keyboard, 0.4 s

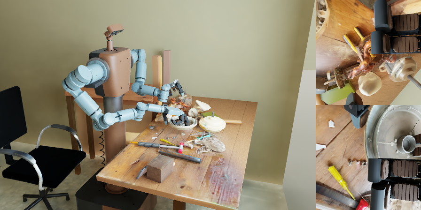R 104 777 1763, -18 98 -1, -98 -18 11, 105, tips -68 -58 116, -111 -181 110, -85 -192 106, -14 -82 61, 5 -92 53. L 162 703 2168, 53 83 -19, -20 34 92, 147, tips -81 47 121, -118 210 87, -92 222 82, -12 82 61, 8 92 53. Camera 848, 0 34 94, 100 0 0

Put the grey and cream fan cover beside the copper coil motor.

R> a11 f26 w41 q7 x28
